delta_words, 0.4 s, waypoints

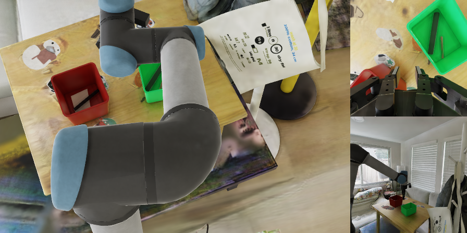R -141 1083 649, -5 100 2, 92 6 -38, 28. Camera 1744, 0 91 42, 100 0 0

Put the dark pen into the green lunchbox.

R left 123 down 2 near 43 tipaway 6 cw 2 tipright 5 open 1
